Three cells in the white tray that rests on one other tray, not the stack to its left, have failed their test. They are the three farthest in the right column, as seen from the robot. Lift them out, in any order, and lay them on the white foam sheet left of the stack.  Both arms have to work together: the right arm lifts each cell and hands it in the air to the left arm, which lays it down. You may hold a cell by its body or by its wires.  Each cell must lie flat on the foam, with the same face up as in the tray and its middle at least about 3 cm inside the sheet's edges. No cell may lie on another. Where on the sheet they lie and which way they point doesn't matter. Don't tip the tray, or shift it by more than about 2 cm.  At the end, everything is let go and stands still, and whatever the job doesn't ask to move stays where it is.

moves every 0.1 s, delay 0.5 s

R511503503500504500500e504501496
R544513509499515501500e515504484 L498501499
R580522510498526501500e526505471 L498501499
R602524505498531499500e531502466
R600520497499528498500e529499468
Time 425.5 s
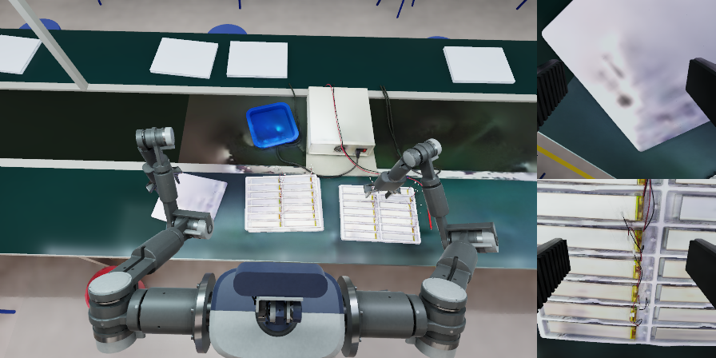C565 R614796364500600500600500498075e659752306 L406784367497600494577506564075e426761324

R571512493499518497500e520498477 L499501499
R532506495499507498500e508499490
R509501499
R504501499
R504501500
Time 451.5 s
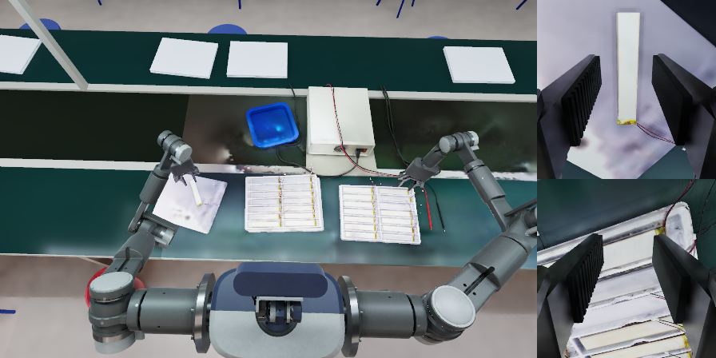C565 R653804378500600497593499463035e681708304 L422798381500600501592499540035e393761323

hold
hold
hold
R500506499500501500481 L500500500500495500510
R500511498500501500481 L500500500500491500510
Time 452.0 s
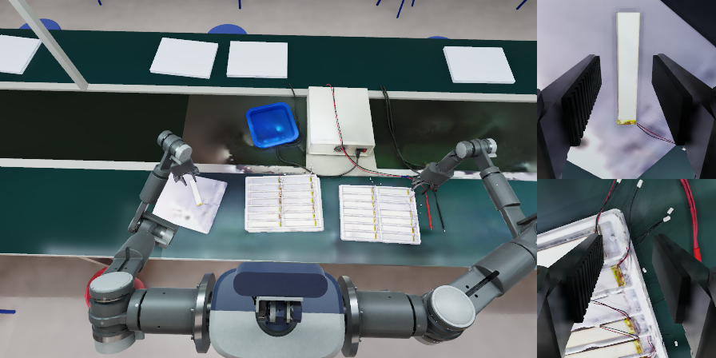C565 R664805375500600498594499465035e685707298 L422798381500600501592499540035e393761323

R500510498500500500487 L501500499500491500507
R500509499 L501500499500490500500
R500507500 L501500500500490500500
R500505499 L501500500500490500500
R500504499 L501500500500490500500
R500503500 L501501500500491499500
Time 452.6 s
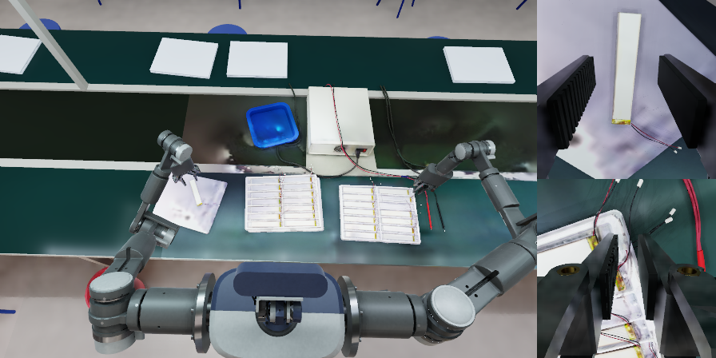C565 R664808375500600498594499465013e685708298 L422798381500600501587499549044e394762323

R500502500500500500486 L501501500500495499500
R499501500500500500486 L500500499e506502500
R500500500500500500493 Le506501500
hold
hold
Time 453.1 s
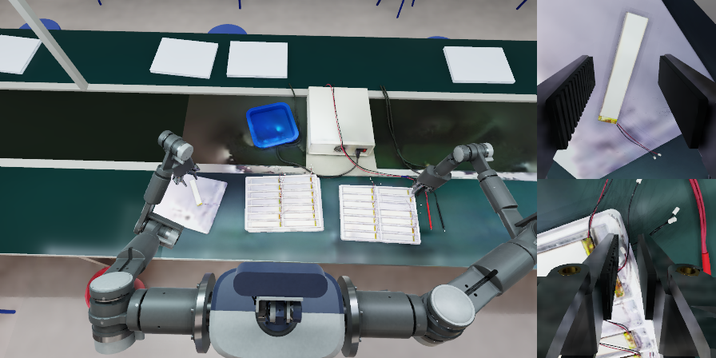C565 R664810374500600498593499464013e685709298 L422798382500600502577499564044e397763322

hold
R499497500 L500500500499496500500
R499494501 L500500500500491500500
R499491502 L501496500500490500500
R499489503 L501491500500490500500
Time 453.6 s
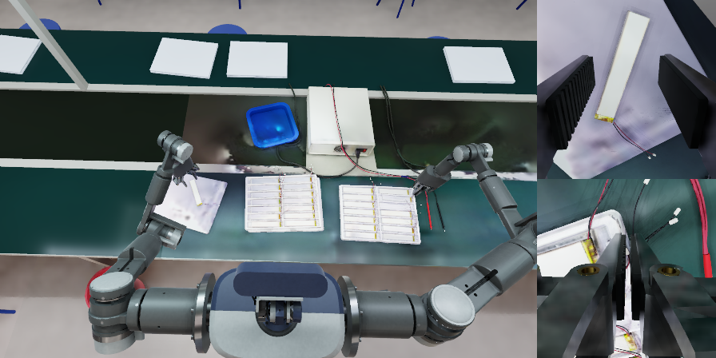C565 R664810374500600498593500464003e685709298 L422798381501600502575498566044e399764322

R500488506 L501484501500490500500
R500486509 L502478501500491500500
R500479508 L502472502500491500500
R500472506 L501468502501490500500
R500466505 L502464502501490500500
R500462504 L502462502500490499500
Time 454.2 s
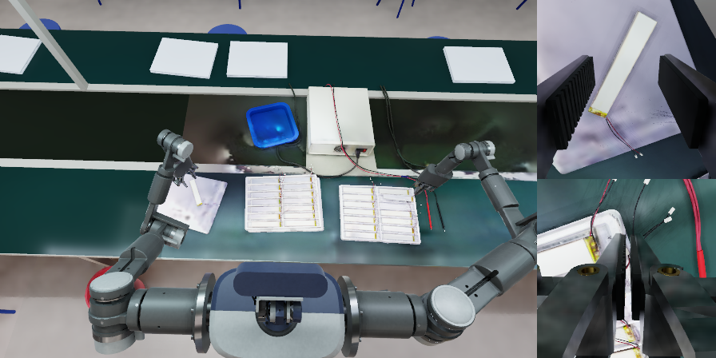C565 R664806375500600498593499464003e685707299 L421795381500600500561500579044e403762324

R500477503 L502477503501495499500
R499493503 L502493502
hold
hold
hold
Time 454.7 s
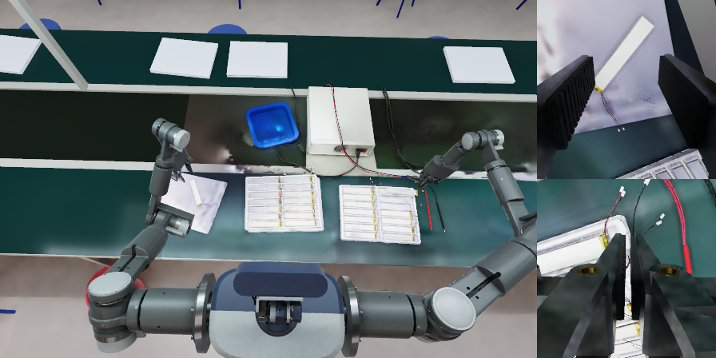C565 R664792377501600497593499464003e684703300 L421778381499600500545500590044e408756329

R497499501e498500502
R488500504500501500497e495500507
R475500508500502500497e491501513
R462500511500502501497e486501519
R450499513500503501497e482501524
R441498513499503501497e477501528
R431498512499503502497e472501531
R423497510500504501497e468501532
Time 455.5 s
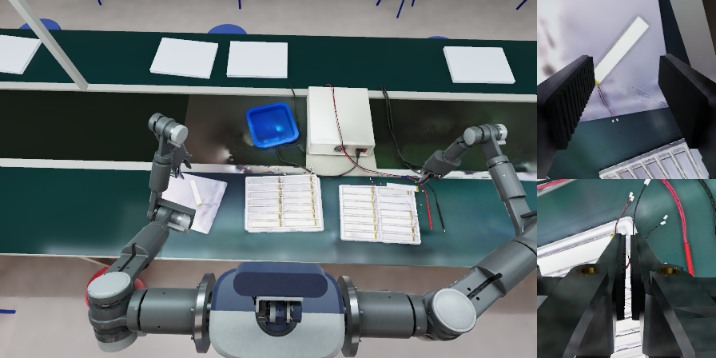C565 R661789379500600498593499462003e683702302 L422776381500600501544499590044e410753331

R418496506500504501497e464500533
R413495500500503501497e459499533
R412494495499504500497e455498532
R411494489499504500497e451497530
R411494484500504500497e450496527
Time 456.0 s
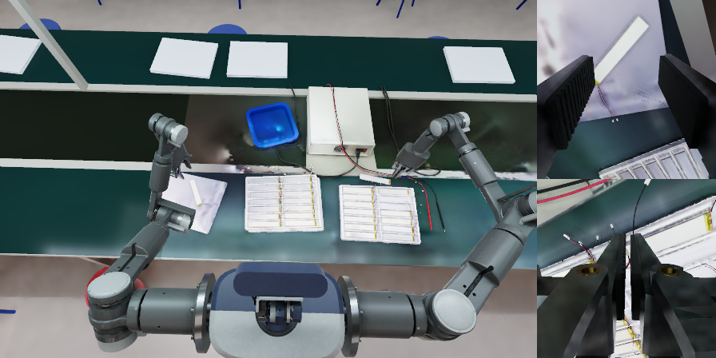C565 R631789386498600497589501454003e671702316 L422776381500600501544499590044e410753331

R415493478500503500497e449495524
R419493473500503499497e448495520
R424494469500504499497e448495517
R430494467500503499497e450495513
R438494466501502499497e453495509
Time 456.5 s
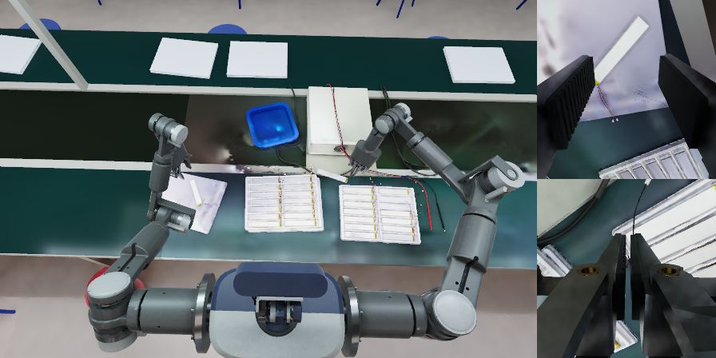C565 R586786384497600497583501444003e650701332 L422776381500600501544499590044e410753331

R446495466501503499497e458495506
R454496468500502499497e461495504
R463497471500502499497e467496502
R471498476e474496501
R480499482501500499497e481497500
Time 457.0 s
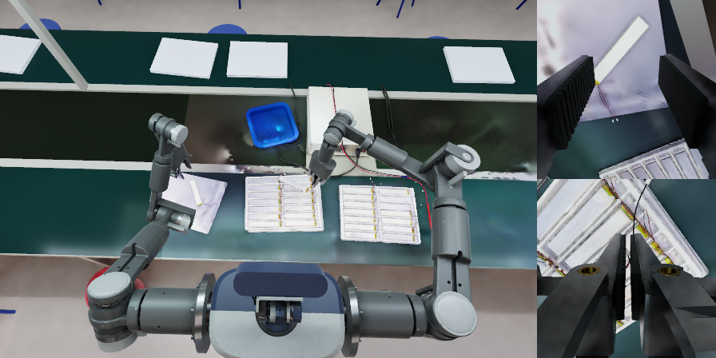C565 R547783370498600497576499435003e624699341 L422776381500600501544499590044e410753331

R489499490e488499500
R495500496e496500500
R498500499
hold
hold
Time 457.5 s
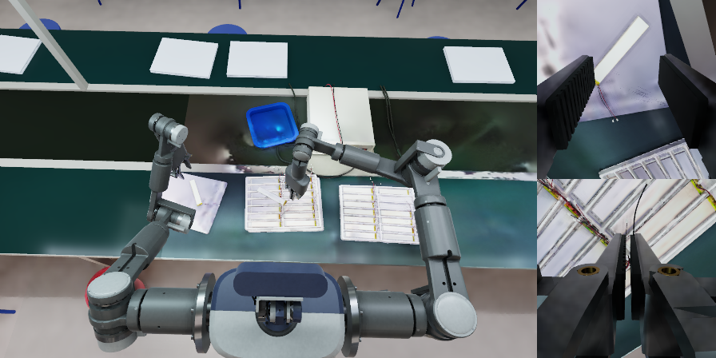C565 R527781356500600497572498431003e607697343 L422776381500600501544499590044e410753331

hold
L505500500e502499501
L521500502e508498502
L541500502e515496504
L558500500500502500500e522495504
L572500496e528493505
L580499489501502499500e532492504
L583498482e534491503
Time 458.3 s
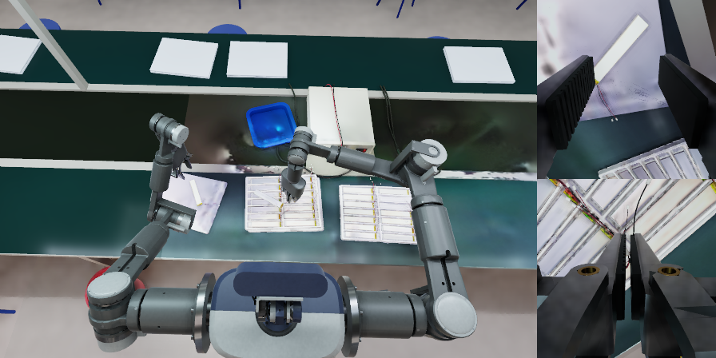C565 R525781354500600498573498431003e605696343 L425776381500600501543499590044e413753332

L582499475e535489503
L576499470e534488502
L566499468499501501500e531488500
L553499470e527489500
L539500476500500501500e520492499
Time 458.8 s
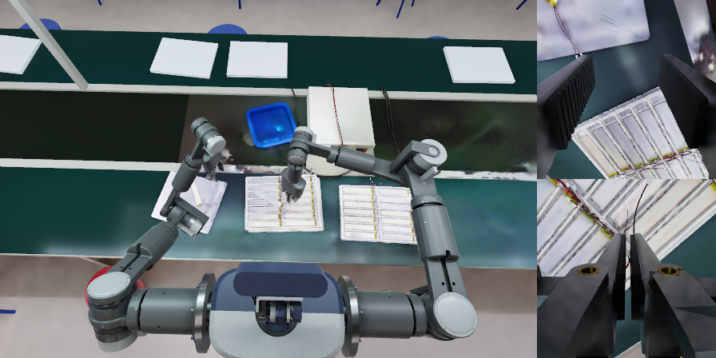C565 R525781354500600498573498431003e605696343 L463776377501600502543498590044e426749333

L522500485e512495499
L508500495e505498500
hold
hold
hold
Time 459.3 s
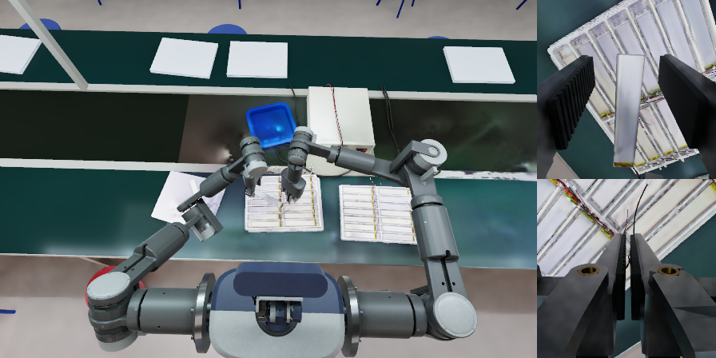C565 R525781354500600498573498431003e605696343 L495776361500600501543499590044e439745334

hold
L502508501500503499500e492501502
L505524503499507497500e477501507
L502528504498506498500e473501508
L495515503e485500504
L496504502
hold
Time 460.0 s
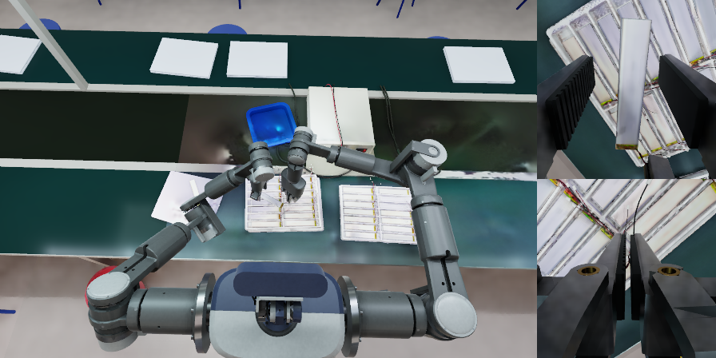C565 R525781354500600498573498431003e605696343 L499777359501600501545499589044e441744334

hold
hold
L500500500500500500467
L500500500500500500467
L500500500500500500478
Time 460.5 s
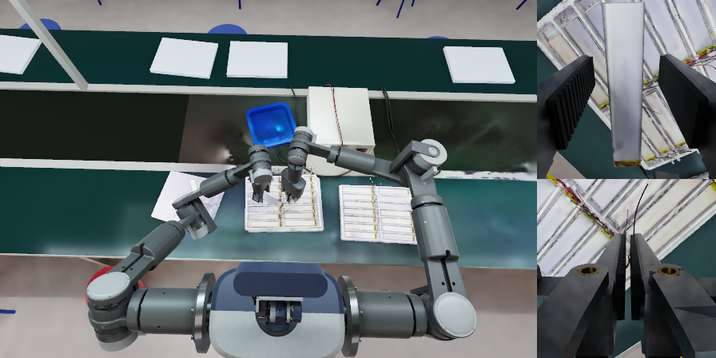C565 R525781354500600498573498431003e605696343 L500784360503600499550499586044e435744336

L500500500500500500489
L500500500500500500489
L500500500500500500489
hold
hold
hold
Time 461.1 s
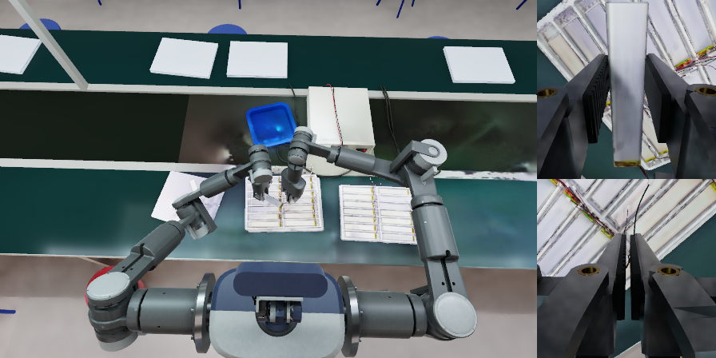C565 R525781354500600498573498431003e605696343 L500784360503600499550499586022e435744336

hold
R500500500500501500535
R500500500500501500535
R500497500500500500528
R500494500500500500509
R500485500
R500477500
R500485501
R500495502
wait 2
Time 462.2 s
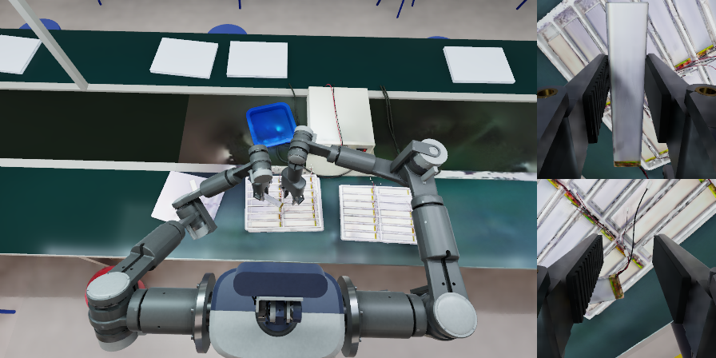C565 R525779354501600498572498431035e605695343 L500784360503600499550499586022e435744336

L498501501e498502499
L494503503500502499490e495504499
L488505506500504498490e490508498
L481508509499505499490e486510497
L476511511499506499490e483512496
L470514513499507498490e479516494
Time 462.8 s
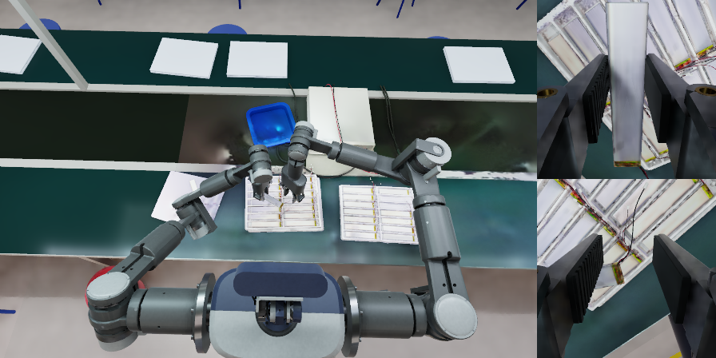C565 R525774354501600498572498431035e604692343 L500784360503600499551499586022e433744336

L464516514499508498490e476518491
L458517514500508498490e473519490
L453518514500509498490e471519488
L449520513500509499490e470519487
L445520511501509500490e469518485
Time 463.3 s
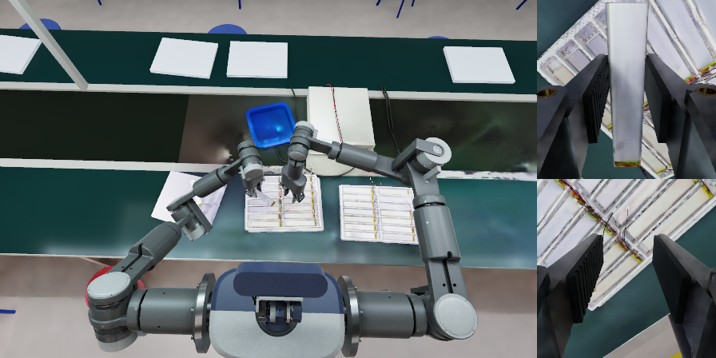C565 R525774354501600498572498431035e604692343 L491788365506600498560498580022e428748334

L442519509501509500490e469518483
L440518507501509500490e469516482
L439517505502509501490e470515482
L439516502502508502490e471513482
L442514499501508503490e473510483
